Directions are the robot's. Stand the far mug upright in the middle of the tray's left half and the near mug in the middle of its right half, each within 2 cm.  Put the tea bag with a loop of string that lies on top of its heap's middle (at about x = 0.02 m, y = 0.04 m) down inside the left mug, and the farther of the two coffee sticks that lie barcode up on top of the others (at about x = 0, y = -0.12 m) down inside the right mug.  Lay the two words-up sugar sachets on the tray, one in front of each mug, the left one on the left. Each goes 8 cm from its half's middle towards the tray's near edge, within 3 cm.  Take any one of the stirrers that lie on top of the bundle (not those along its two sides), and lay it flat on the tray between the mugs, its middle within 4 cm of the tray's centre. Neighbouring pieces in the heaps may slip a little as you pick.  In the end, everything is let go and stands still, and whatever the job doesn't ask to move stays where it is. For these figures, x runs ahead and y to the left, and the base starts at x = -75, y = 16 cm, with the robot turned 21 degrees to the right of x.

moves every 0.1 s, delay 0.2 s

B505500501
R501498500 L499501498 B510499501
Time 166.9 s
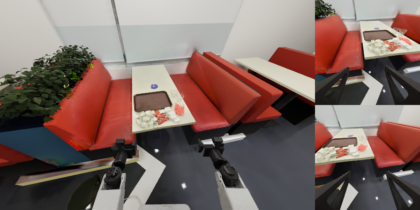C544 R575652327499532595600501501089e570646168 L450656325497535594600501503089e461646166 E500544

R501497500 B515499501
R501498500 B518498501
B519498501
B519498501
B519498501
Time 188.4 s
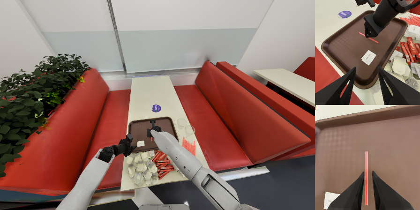C544 R486697366478586547597517516021e564642255 L456680333549564559574505433054e410636195 E500544

R504488501 L504497481498484496500
R506476500500500499506 L510494481493485499500
R505468497500499500506 L514493481489486501500
R510472489500499499510 L517491482487487502500
R517482482499499498507 L518489483487487503500
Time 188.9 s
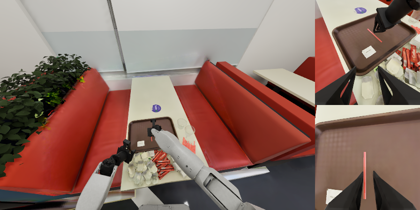C544 R488691366479586547598515516025e567641256 L456679324533565568591498458054e426640180 E500544

R523493474498498497510e529504486 L519491480486487503500
R516500482499499498507e526501494 L515492490493493501500
R521499484500499497505 L509493485489492503500e413474529
R524494482500499497508 L502493481485488508500e417474540
R524492474499498498507 L513492474480485507500e435481545
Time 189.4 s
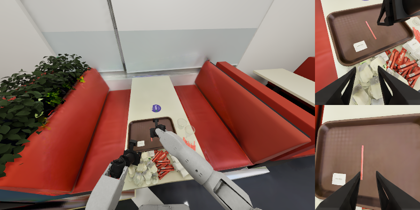C544 R495684359480587545598512519038e576643252 L465676318521576561597493475054e431642179 E500544

R527496472498498497510e535499486 L519493470478484507500e452486548
R528497472498498496507e540486489 L518497465478484506500e489490526
R520499484500499497505 L514497470479487508500e501483519
R520493487500499498507 L512505474482489507500e516480509
R522488481499499498507 L512513481486492505500
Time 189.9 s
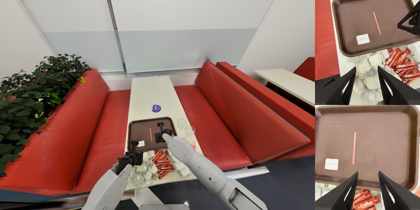C544 R506683348483589543597508522050e589643246 L467676312508586551600495493054e417638187 E500544

R525488473499498497510e536472489 L508516493493496501500
R528492470498498496507e540479490 L504513500
R530493474499498496511 L496510502e483490510
R531492478500499496508 L495507502e480491511
R526496475499498497507 L496500503
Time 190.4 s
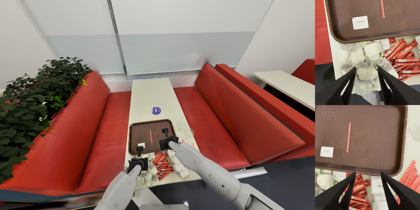C543 R515688341484590541596505526063e603642245 L472692308501593537600498503054e424642191 E500544

R522502475498498497500e535484496 L494497505
R515503483e530483505 L498497503e488494508
R512506493 L499498502e485493510
R511505503 L498497502
R504509497e512489508 L496497502
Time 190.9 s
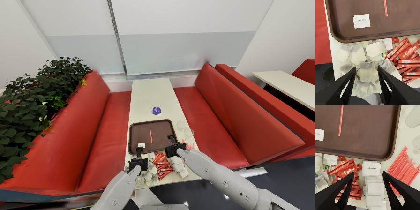C543 R526689330487591538596501529071e617637241 L472694308500593537600498503054e418640194 E500544

R502508495e513488511
R505506500 L502500499e492495505
R506502507 L502499499e492495505
R502505503 L500498500
R500508499e505492509 L497498501
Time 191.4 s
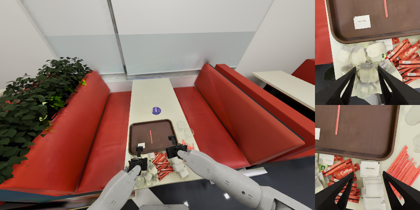C543 R527692330487591540596501529071e620634244 L471693308500593537600499503054e416639195 E500544

R500507498e506491511
R502503502
R505501505
R502501502
hold
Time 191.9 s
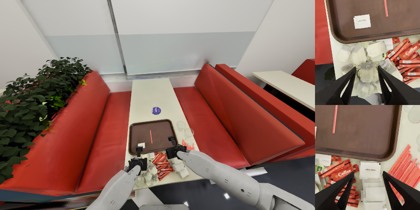C543 R527695330487591540596501529071e622633246 L471693308500593537600499503054e415638196 E500544

hold
hold
hold
hold
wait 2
R501498501
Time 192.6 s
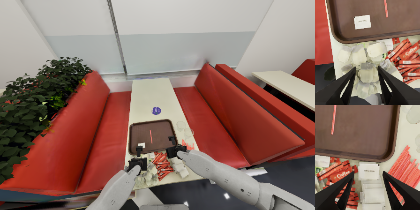C543 R527695330487591540596501528071e622633246 L471693308500593537600499503054e414638196 E500544

R501500501 L501500500
R501501501 L500502501
R501505501 L500506501
R500507501 L499510502e490494509
R500508501e501495507 L499511501e488493511
R499507501e501495508 L497509502
R500503503 L496505503
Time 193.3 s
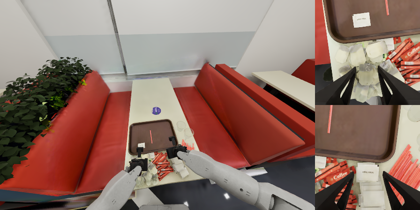C543 R528698331488591540596501528071e622633247 L472697308500593537600499503054e413638197 E500544

R502501504 L499503501
hold
Le493495506
R499498500500499500478 L500499500500500500476e492495507
R499497500500499500478 L498499501500500501476
